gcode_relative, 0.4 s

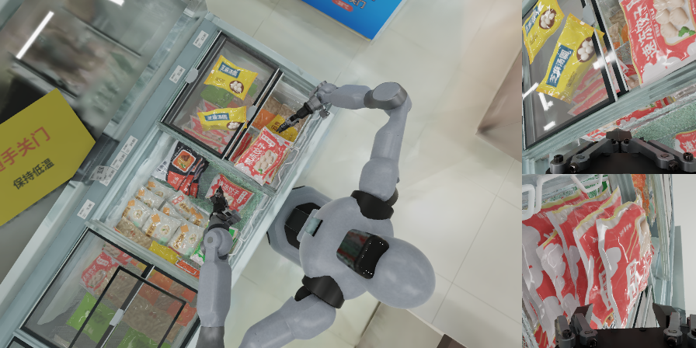R 405 -332 356, 38 87 -31, 13 29 95, 71. L 484 60 516, 42 -53 -74, -76 24 -60, 0. Camera 320 21 1627, 4 -9 -99, -85 -52 2

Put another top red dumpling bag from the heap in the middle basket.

T1 G91 G1 X-11.7 Y-1.6 Z-1.2 A0.0 B0.0 C0.0 S70.1
T2 G91 G1 X-8.5 Y-12.8 Z-16.8 A-1.4 B5.5 C3.0 S0.0
